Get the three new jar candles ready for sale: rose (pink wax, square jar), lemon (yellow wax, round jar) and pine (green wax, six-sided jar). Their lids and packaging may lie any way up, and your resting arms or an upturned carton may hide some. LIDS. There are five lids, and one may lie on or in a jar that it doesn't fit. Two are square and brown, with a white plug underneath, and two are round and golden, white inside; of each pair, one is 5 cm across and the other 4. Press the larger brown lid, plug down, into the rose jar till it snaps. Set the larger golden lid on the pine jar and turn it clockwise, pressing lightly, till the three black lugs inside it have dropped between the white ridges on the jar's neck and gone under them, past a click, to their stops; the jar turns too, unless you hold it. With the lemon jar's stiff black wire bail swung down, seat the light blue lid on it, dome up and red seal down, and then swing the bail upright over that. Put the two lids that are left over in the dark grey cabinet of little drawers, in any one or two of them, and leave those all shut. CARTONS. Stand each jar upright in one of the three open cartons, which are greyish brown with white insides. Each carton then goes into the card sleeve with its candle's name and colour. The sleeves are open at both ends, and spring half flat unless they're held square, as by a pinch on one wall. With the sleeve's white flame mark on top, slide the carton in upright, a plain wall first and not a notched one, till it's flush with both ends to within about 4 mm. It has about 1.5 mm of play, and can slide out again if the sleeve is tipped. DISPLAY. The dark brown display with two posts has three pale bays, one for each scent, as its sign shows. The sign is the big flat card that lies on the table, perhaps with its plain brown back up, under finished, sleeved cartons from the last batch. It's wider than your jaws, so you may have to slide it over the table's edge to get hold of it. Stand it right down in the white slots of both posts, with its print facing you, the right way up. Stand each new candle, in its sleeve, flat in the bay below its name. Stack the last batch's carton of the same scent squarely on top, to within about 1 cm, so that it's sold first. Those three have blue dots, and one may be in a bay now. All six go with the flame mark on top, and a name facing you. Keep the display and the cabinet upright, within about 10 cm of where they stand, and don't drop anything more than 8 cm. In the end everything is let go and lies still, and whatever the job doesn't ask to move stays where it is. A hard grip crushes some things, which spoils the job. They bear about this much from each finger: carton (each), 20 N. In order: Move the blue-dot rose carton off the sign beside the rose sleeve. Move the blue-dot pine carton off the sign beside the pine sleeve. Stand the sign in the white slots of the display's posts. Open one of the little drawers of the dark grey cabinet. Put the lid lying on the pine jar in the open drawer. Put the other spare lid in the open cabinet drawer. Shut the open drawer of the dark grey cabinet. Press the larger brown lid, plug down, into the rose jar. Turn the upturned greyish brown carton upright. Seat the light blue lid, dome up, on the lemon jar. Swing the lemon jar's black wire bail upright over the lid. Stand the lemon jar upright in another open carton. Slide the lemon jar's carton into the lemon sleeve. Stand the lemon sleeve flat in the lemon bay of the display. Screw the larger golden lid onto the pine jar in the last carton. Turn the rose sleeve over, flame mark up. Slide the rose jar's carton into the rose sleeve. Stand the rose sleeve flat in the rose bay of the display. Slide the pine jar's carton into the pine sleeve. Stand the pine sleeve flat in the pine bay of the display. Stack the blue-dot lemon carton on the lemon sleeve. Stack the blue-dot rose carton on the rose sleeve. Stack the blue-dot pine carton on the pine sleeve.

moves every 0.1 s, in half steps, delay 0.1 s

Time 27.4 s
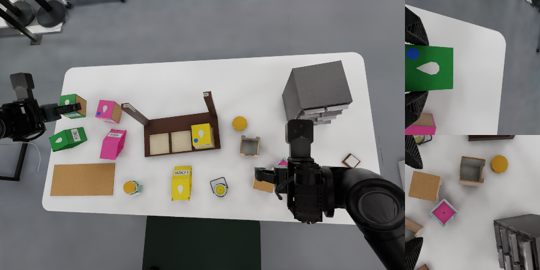C574 R529675267501597525600499497095e573611189 L346696330495587549600500509062e340587233

L503512508
L503512508
L503506506
L500500504
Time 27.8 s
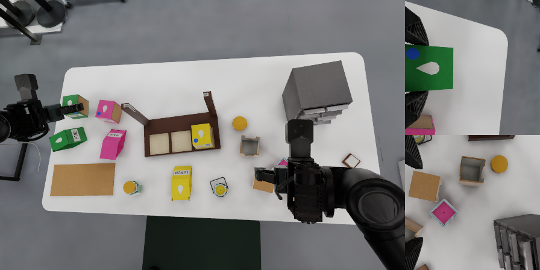C574 R529675267501597525600499497095e573611189 L346699331495587549600500509062e342588234

L501496506
L501496506
L503496506
L502496504
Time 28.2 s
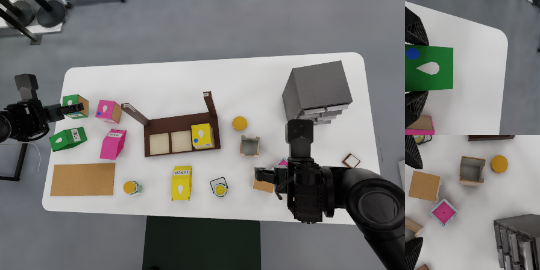C574 R529675267501597525600499497095e573611189 L346699331495587549600500509062e342589234

hold
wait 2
L500510500
L500520500502500500500
L500524496
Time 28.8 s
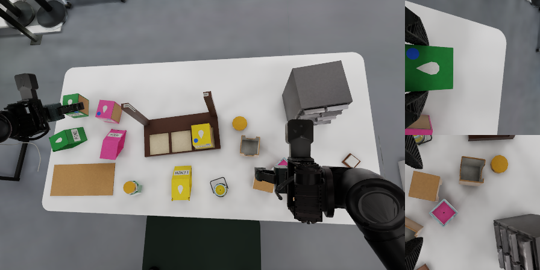C574 R529675267501597525600499497095e573611189 L346699332496587550600500509062e342589234

L500522496
L500518498
L500518498
L500514498
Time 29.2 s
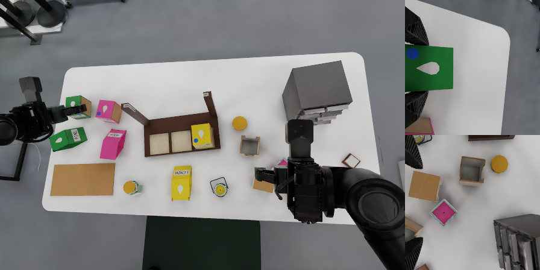C574 R529675267501597525600499497095e573611189 L346703331496587550600500509062e343591234

L500514498
L500514500
L500512498500500500517
L500506498500500500517
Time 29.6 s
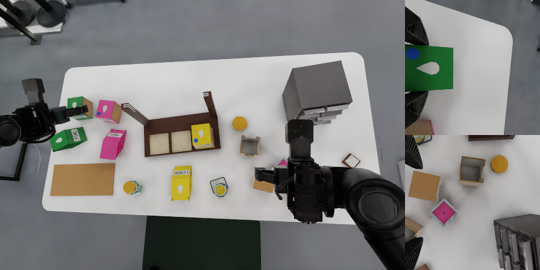C574 R529675267501597525600499497095e573611189 L346705332496586550600500509063e344593235

L502504498500500500514
L499506494498500500507
L499506494
L499506494
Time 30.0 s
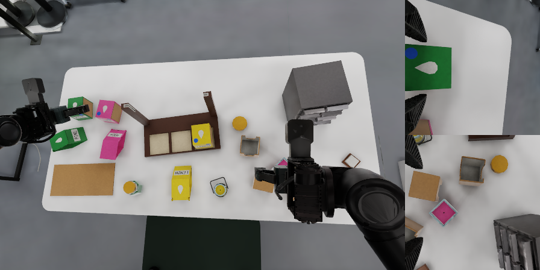C574 R529675267501597525600499497095e573611189 L346705332496586550600500509078e344593235

L502504496
hold
hold
hold
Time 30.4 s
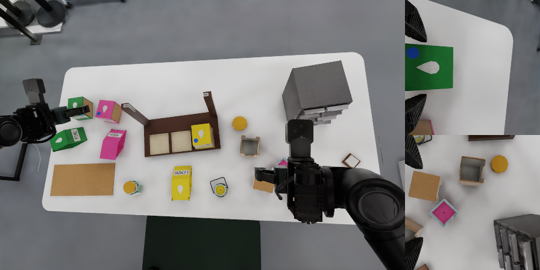C574 R529675267501597525600499497095e573611189 L347706332496586550600500509078e343593235

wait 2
L499488492
L501476486
L502450476
L503432466
L507428443490502499500
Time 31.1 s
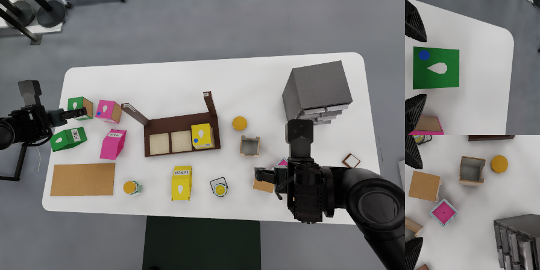C574 R529675267501597525600499497095e573611189 L347700327495587549600500509078e339589231

L511434427478504498500
L513454428476504498500
L508476435478504498500
L508492431478504498500
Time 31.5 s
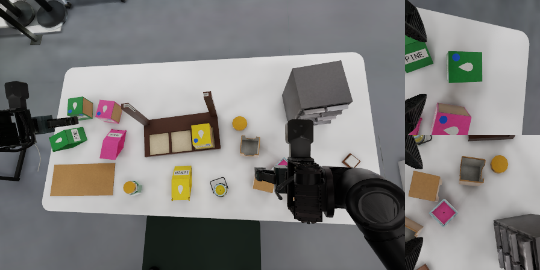C574 R529675267501597525600499497095e573611189 L349691312497594535600501507078e333581225

L502494460488502499500
L504496459486502499500
L506498439478502500500
L506498431476504500500
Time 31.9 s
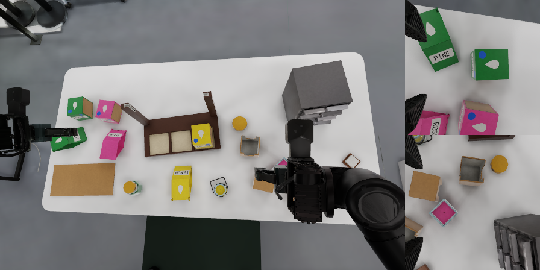C574 R529675267501597525600499497095e573611189 L350691300498598522600501505078e333579224

L502496462486502499500
L501516468488502499500
L502534458486502499500
L504540453484502500500
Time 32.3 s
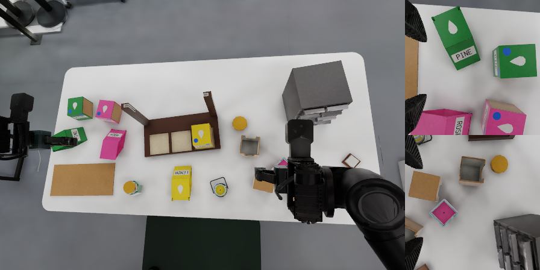C574 R529675267501597525600499497095e573611189 L351691291499599512600500503078e333578224

L501540468488502499500
L500538484494500499500
L499536486496500500500
L499530490
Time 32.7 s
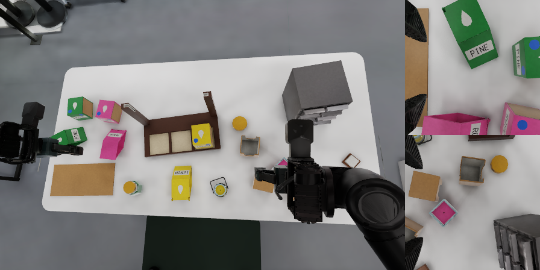C574 R529675267501597525600499497095e573611189 L352700284500600503600500502078e335581227

L501524494498500500500
L499516494e509502511
L500512496498500500500
L498512498
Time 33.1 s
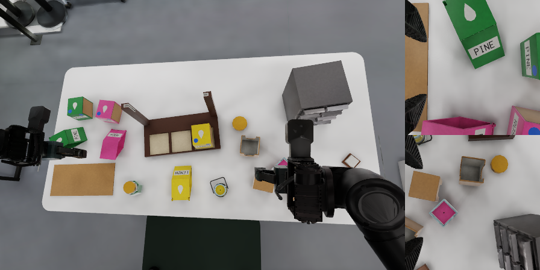C574 R529675267501597525600499497095e573611189 L352704282500600501600500502078e336582228

L500512500
L498514496498500500500
L500512496
L500508500
